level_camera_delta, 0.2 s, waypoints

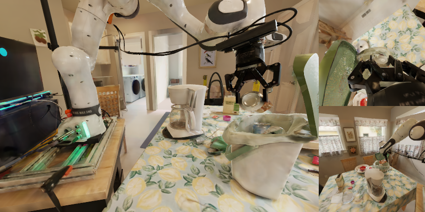R 270 100 375, -8 92 -38, -67 23 71, 65. Camera 407, -1 27 96, 100 4 0

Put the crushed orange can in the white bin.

R510529490503497504501
